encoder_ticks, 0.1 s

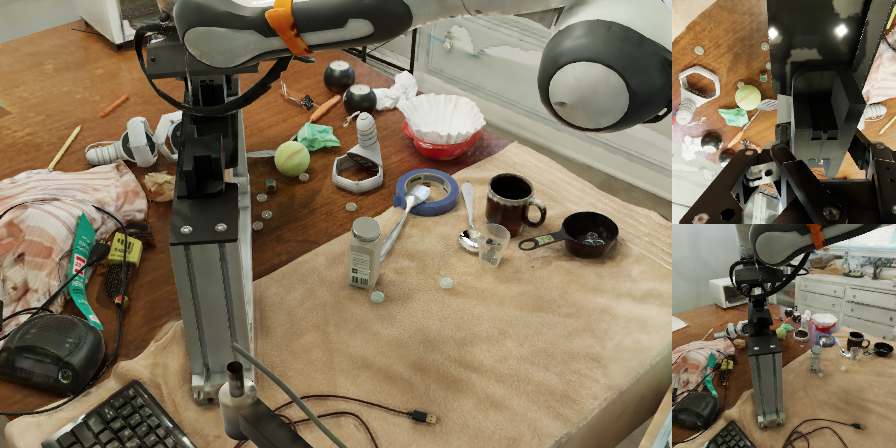R joints 19 38 -11 -66 -17 114 65, 791 80 296, 28 -32 -91, 75 66 0, 50. Camera 33 787 879, 46 -62 -64, -80 -60 0
2263,2477,1928,1302,1852,3347,2786,50

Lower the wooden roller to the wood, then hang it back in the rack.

2264,2474,1926,1298,1851,3346,2791,70
